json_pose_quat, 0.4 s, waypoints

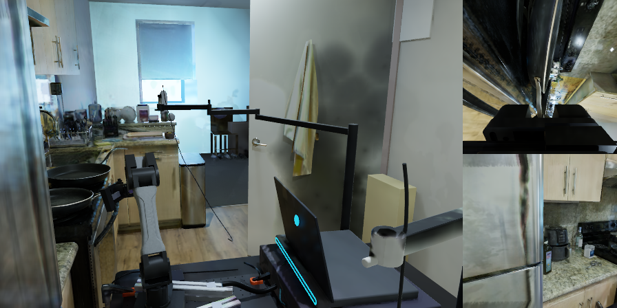R 543 279 107, 40 89 -23, 3 24 97, 9. Camera -886 -157 578, 97 -6 -22, -6 -100 0
{"arm": {"position": [0.543, 0.279, 0.107], "rotation": [0.151, 0.136, 0.773, 0.601], "gripper": 0.009}}

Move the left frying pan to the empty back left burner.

{"arm": {"position": [0.542, 0.280, 0.141], "rotation": [0.155, 0.128, 0.759, 0.619], "gripper": 0.000}}
